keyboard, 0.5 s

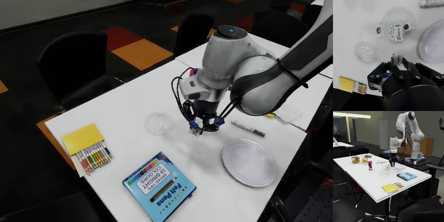R 145 511 428, -2 100 3, 82 3 -57, 39. Camera 597, 5 71 70, 100 -7 0

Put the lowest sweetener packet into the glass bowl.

> d21 r2 w55 x39
